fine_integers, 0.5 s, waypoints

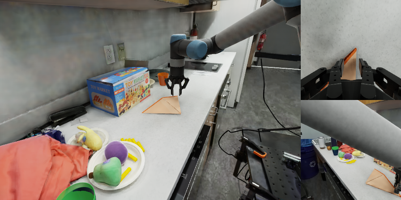R 560 -320 45, 0 0 -100, -96 -28 0, 31. Camera 422 457 402, 32 -83 -46, -94 -33 -5
56022,-32023,4523,25121,-18854,20,3149

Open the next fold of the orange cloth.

55901,-31968,3357,25140,-18851,-95,3145
